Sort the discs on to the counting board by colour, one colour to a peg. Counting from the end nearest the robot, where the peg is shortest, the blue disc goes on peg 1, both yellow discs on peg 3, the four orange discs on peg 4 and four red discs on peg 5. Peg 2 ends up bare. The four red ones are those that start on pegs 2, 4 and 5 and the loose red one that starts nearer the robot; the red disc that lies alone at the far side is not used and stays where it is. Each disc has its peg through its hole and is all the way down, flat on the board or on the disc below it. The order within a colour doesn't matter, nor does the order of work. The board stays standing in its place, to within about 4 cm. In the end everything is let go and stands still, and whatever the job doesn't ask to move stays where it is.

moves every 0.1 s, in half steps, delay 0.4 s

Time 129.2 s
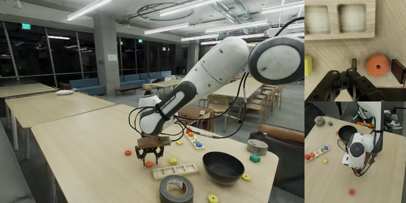C515 R497626408502600498401502486056e579500348

R496502501
hold
hold
hold
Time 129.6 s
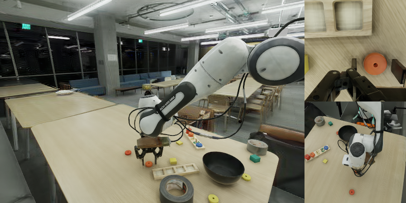C515 R495627408500600499401500486056e579501348

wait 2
R502498499500502500464
R502498499500502500464
R502498499500500500467
R502498499500500500476
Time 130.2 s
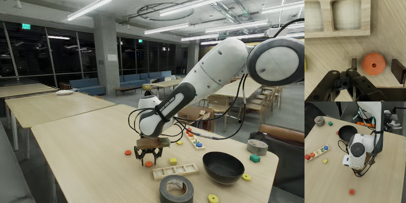C515 R494627408500600500401500486056e578501348

R502500499500500500484
R501500497500500500484
R501500497500500500484
hold
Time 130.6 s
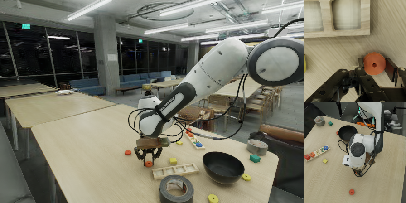C515 R494627408500600500401500487036e578501348

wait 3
R502484499
R502468499
R507426502
R514390506
R547376527
R575376549
R610412580496498495490
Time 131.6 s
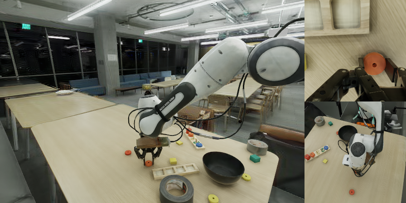C515 R494625409499600501401499487036e579500347

R638448601494496496490
R651480611494494496490
R654498612494494496490
R647502610493492498490
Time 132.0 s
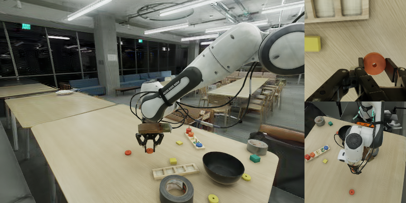C515 R498609415498600502401498489036e584494346

R639500606493492498490
R634496608494492500490
R632496609494492500490
R629498614494492500490
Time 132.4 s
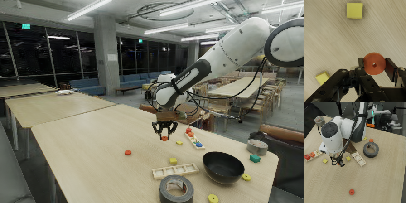C515 R519605434500600503401500490036e592491350

R625498619494494500490
R613506615494494500490
R600514608494492500490
R574524587493492498490
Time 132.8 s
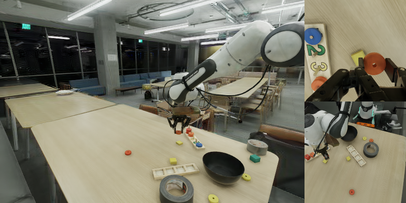C515 R541604452500600502401500489036e598491356

R554532571493492498490
R527540546494492500490
R509544529494492500490
R501540516496492499490
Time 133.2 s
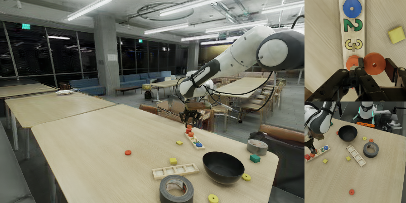C515 R560604468499600502401500490036e602494363

R495534512496494501490
R495522512496494501490
R495512512499494503490
R495506512499494503490
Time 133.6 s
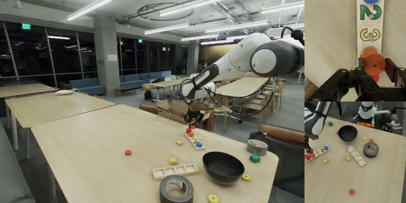C515 R566609475500600501401500489036e602498368

R495504512499494503490
R495504512499494503490
R495506512499494503490
R497506509
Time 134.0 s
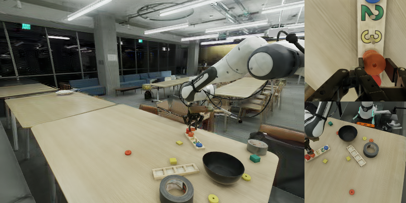C515 R566612474501600500401501489036e602500369

R500506506
R499504503
hold
R499498496
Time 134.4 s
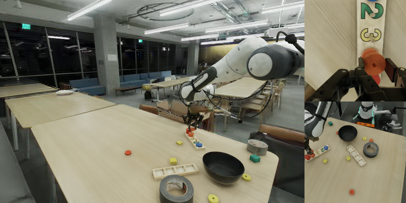C515 R565612475500600501401500488036e602500370

R501496496
R501496496
R503498495
R503498495
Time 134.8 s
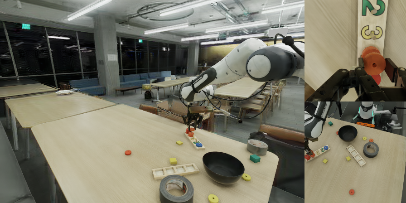C515 R565613477500600500401500487036e602501371

R503498495
R501498497
hold
hold
